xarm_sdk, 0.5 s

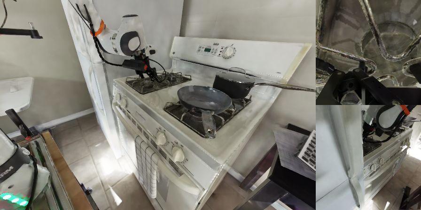R 651 98 25, 36 7 -93, -19 98 0, 73. Camera 139 -407 284, 66 53 -53, 65 -76 4
arm.set_servo_cartesian([650.6, 98.4, 25.2, 179.9, 21.3, -169.2])
arm.set_gripper_position(698)

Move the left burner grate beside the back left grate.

arm.set_servo_cartesian([695.8, 90.1, 99.7, 180.0, 21.5, -174.8])
arm.set_gripper_position(312)
